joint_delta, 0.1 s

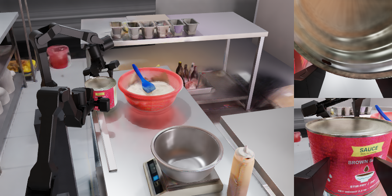R joints 68 125 60 58 5 1, 223 222 105, 44 89 -13, 90 -44 0, 55. L joints 23 89 65 -56 16 135, 299 372 109, 26 -20 -95, -87 37 -31, 56. Camera 142 -1009 802, 23 84 -50, 96 -26 0

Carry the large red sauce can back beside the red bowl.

R505505533492511503499 L510511511485515519499
